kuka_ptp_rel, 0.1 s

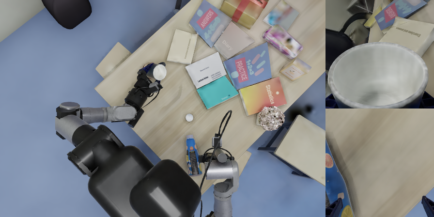R joints -25 -27 30 -125 -28 109 -84, 303 -130 125, 21 11 -97, 69 -72 7, 93. L joints 8 48 -35 -104 -67 50 16, 395 369 123, 95 22 -24, 2 -77 -63, 77. Camera 154 71 1423, 10 10 -99, 72 -69 0

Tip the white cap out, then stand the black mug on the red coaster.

R: PTP_REL {A1 -7.55, A2 -1.50, A3 7.07, A4 2.23, A5 -7.39, A6 -0.22, A7 6.07}
R: GRIP(88.1)
L: PTP_REL {A1 0.42, A2 -1.04, A3 1.96, A4 1.63, A5 -1.11, A6 -1.72, A7 -10.16}
L: GRIP(36.3)
